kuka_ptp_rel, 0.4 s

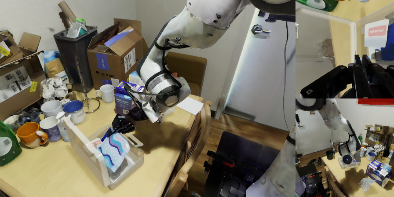R joints -8 20 1 -136 114 134 99, 578 57 132, 62 60 -51, -17 -53 -83, 11. Camera 214 420 673, 39 -70 -60, -88 -48 0

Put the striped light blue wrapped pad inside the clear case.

PTP_REL {A1 0.59, A2 4.92, A3 0.03, A4 2.70, A5 2.58, A6 -0.73, A7 -2.95}
GRIP(0.1)
